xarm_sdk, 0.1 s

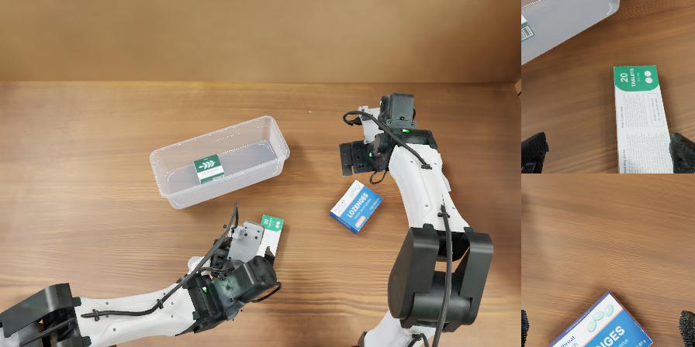R 428 -279 131, 42 4 -91, 14 -99 2, 92. L 240 -20 83, 76 -20 -62, -28 -96 -3, 78. Camera -17 -37 903, 47 -1 -88, 0 -100 1
right.set_servo_cartesian([427.9, -278.8, 131.1, 178.8, -24.8, 8.4])
right.set_gripper_position(841)
left.set_servo_cartesian([240.0, -19.5, 83.2, -177.4, -51.6, -18.2])
left.set_gripper_position(712)

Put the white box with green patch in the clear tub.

right.set_servo_cartesian([424.2, -310.1, 137.8, 180.2, -26.6, 7.9])
right.set_gripper_position(850)
left.set_servo_cartesian([225.9, -34.8, 80.7, -179.0, -51.6, -15.3])
left.set_gripper_position(711)
